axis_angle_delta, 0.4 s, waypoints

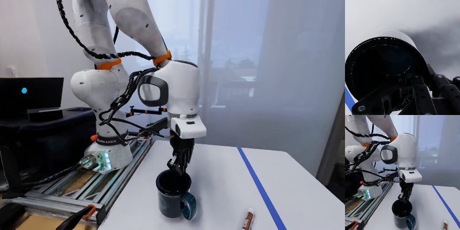R 303 -119 100, 0 0 -100, 36 93 0, 13. Camera 339 -498 414, -17 95 -28, 98 17 0

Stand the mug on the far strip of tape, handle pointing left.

position: -0.3 -0.2 1.0; rotation: -0.73 -0.21 0.65 0.6; gripper: 0.0
